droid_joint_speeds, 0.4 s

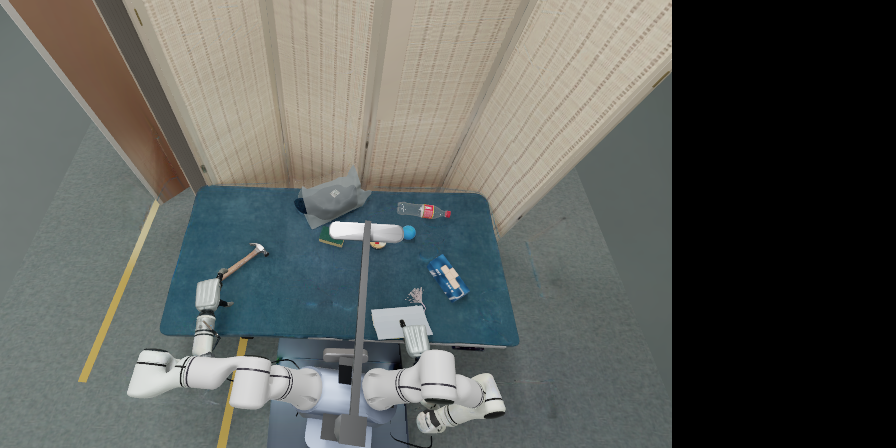R joints -6 -104 -17 -81 -95 99 -47, 208 -235 75, 31 42 -85, 86 26 44, 34, tips -34 96 118, -52 126 136, -39 80 76, -54 83 61, -64 75 55. L joints -5 -64 -4 -99 77 84 5, 324 417 192, 51 -40 -77, 86 21 46, 105, tips -2 57 150, 11 154 149, 18 84 88, 28 75 77, 50 74 67. Camera -84 33 1412, 49 0 -87, 2 -100 1

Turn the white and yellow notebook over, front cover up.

[0.31, 0.46, 0.21, -1.26, 0.52, -0.39, -0.80, 1.00, 0.015, 0.017, -0.035, 0.006, -0.035, -0.014, 0.000, 0.000, 0.000, 0.000, 0.000, 0.000, 0.000, 0.000, 0.000, 0.00, 0.00, 0.00, 0.00, 0.00, 0.00, 0.00, 0.00, 0.000, 0.000, 0.000, 0.000, 0.000, 0.000, 0.000, 0.000, 0.000, 0.000, 0.000, 0.000, 0.000, 0.000, 0.000]
